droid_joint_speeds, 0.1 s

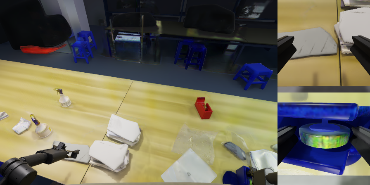R joints -113 54 113 -90 40 69 99, 350 -620 58, 19 -9 -98, -87 45 -21, 75. L joints -72 -71 109 -119 -3 60 -12, 493 406 188, 57 -15 -81, -26 -97 0, 78. Torso joints 355. Base. Camera 118 1 962, 76 0 -66, -1 -100 -1

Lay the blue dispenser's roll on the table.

[0.00, 0.01, 0.00, 0.01, 0.00, -0.01, 0.00, 0.34, 0.00, 0.00, 0.00, 0.00, 0.00, 0.00, 0.00, 0.00, 0.000, 0.000, 0.000, 0.00]
